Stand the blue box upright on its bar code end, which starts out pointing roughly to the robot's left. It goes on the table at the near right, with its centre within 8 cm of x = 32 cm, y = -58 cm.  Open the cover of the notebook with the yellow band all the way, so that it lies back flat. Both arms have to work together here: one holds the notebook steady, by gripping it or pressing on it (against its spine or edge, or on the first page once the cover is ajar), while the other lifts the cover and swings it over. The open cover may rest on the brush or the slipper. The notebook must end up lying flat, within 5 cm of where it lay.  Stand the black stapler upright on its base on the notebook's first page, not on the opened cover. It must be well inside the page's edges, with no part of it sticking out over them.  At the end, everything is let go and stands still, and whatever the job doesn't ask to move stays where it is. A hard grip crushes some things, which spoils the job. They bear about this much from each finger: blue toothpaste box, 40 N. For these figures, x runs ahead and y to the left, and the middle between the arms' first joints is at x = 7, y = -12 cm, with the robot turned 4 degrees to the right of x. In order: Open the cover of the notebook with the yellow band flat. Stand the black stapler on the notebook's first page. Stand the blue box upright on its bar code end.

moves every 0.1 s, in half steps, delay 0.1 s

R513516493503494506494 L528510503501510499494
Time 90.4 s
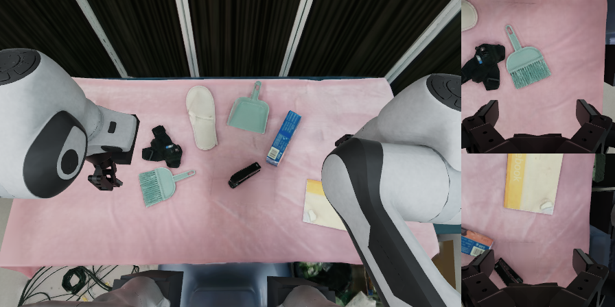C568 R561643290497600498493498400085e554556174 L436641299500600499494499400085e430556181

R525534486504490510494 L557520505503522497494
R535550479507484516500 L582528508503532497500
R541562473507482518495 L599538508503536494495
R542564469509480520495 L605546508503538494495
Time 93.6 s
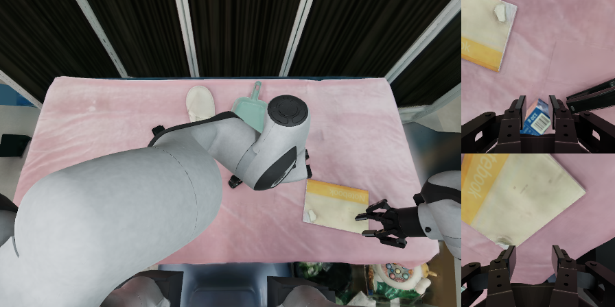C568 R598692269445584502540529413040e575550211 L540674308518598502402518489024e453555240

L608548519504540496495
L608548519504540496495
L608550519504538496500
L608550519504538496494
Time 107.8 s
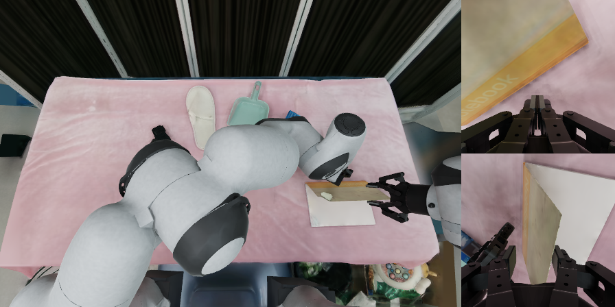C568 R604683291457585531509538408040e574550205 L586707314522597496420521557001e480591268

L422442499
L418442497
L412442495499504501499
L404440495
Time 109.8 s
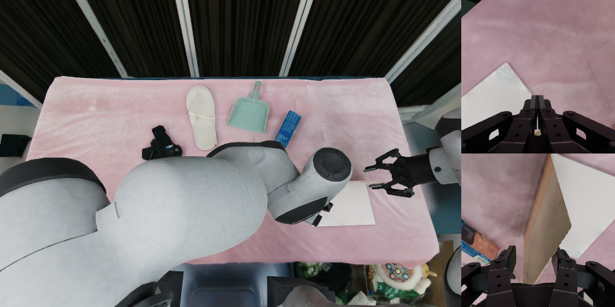C568 R604678302446584508526525407040e568552232 L558689284515599499419513558001e462561247

R499504501 L552542498
R496504501 L567554512
R497504500 L575564518
L574566520
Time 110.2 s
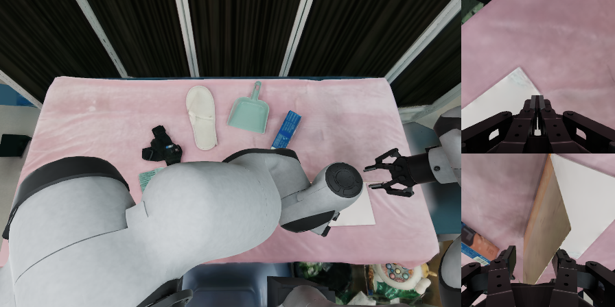C568 R604678302446584507526525407040e567552233 L564694281514599500419511557001e467564249

L565558520
L548552520
L534544520
L523534520
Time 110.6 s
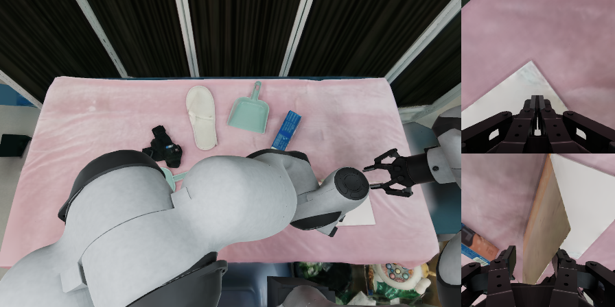C568 R604679302446584507526524407040e567553233 L571703281514599499419512557001e474571253

L517526520
L513522518
L513516518
L511512517
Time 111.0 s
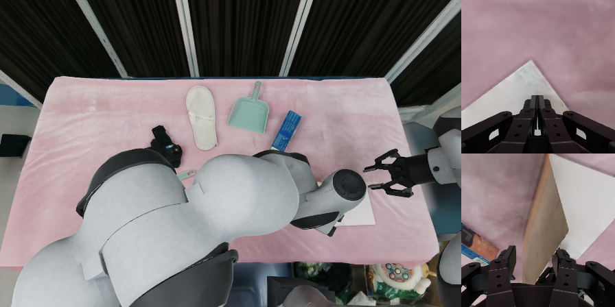C568 R604679302446584507526524406040e567553233 L572708281514599499419512557001e477574255

L511508517
L510508516
L510508516
L510508516
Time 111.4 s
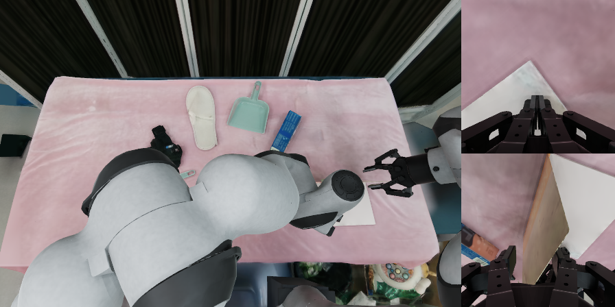C568 R604679302446584507526524406040e567553233 L572710281514599499419512557001e478576256

L510510516
L510512516
L510512516
L510512516
L510512516
L510512516
L510512516
L510512516
L509512514
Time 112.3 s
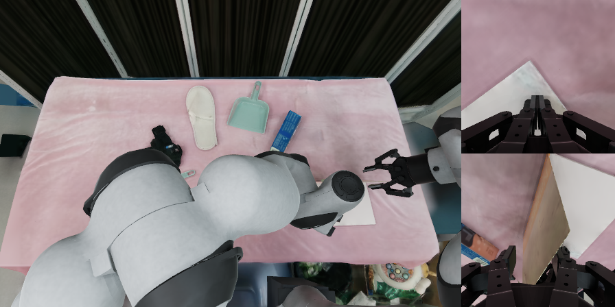C568 R604679302446584507526524407040e567553234 L573710282514599499419512557001e478576256

L509512514
L507512513
R497494531489504500500 L504510507
R495490559480508500500 L501512501
R497492562479508499500 L500512500
R506510574475512494500 L500510500
R513526581473516493500 L500510500
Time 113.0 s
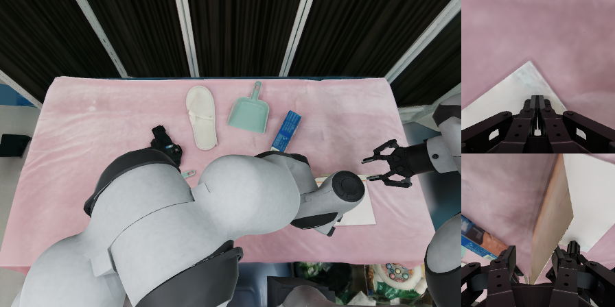C568 R602675309444583505523521405040e566554237 L573710282514599500419512557001e478576256

R517530562476514493500 L500510500
R521540566477516494495 L500510500
R524548572479518493495 L500510500
R524542561483516494500 L500510500
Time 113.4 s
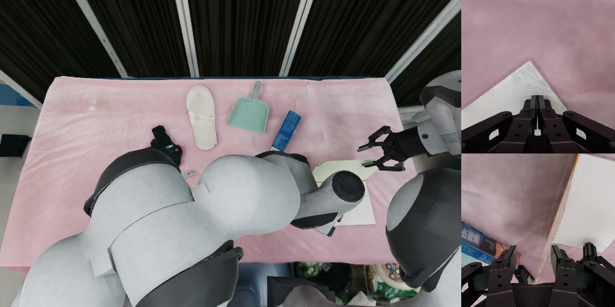C568 R602677319446584502517513402037e563559248 L573710282514599500419512557001e478576256

R521550564484514496500 L500510500
R517558568486514497500 L500510500
R517552557489512497500 L500510500
R517564554489508497511 L500510500
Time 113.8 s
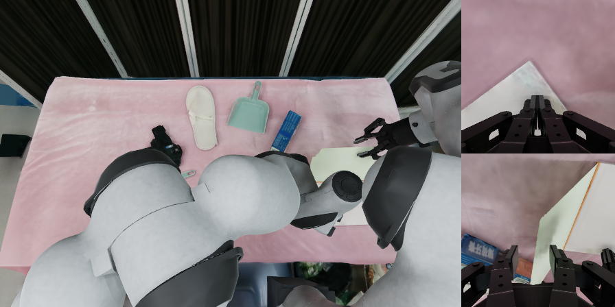C568 R603683329447585502511509401035e562565258 L573710282514599500419512557001e478576256

R517574554492504497511 L500510500
R516564544492504497508 L500510500
R517576540493502499509 L500510500
R519586538494502497509 L500510500
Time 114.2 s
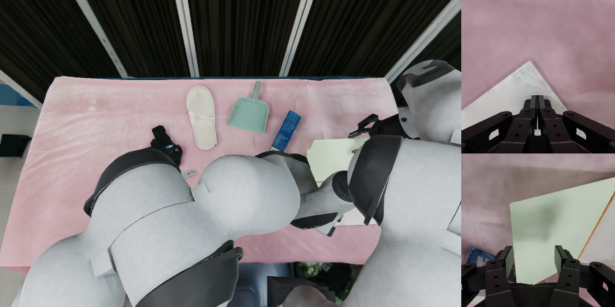C568 R603691335447585501509507401047e563572266 L573710282514599500419512557001e478576256

R518574530494502497508 L500510500
R519554535 L500510500
R517532545 L500510500
R517476540 L490466504
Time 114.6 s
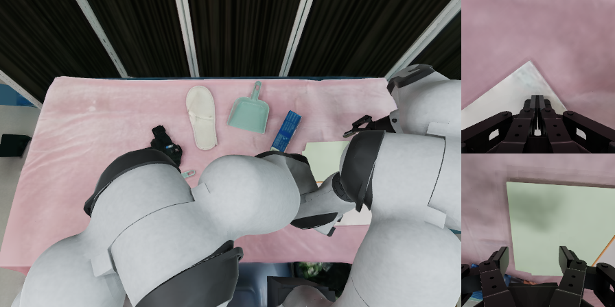C568 R604700339447585499509505401055e564578272 L573710282514599500419512557001e478576256

R516430527 L482422507
R503418508499500496500 L468396510
R491418492497498492500 L448380510
R479430479499498490500 L429380509
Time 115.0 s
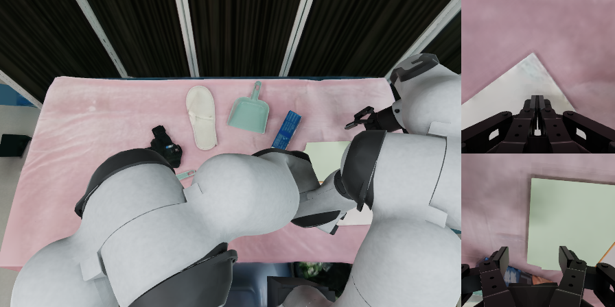C568 R604693344447585500511506401055e564577271 L574704283516599501418513556001e475573255

R452454469499496487500 L407400506499502507499
R431474459497494486500 L391418505499504507499
R426490458499494482500 L387436500497504506499
R421500455500492480500 L380452499496504507499
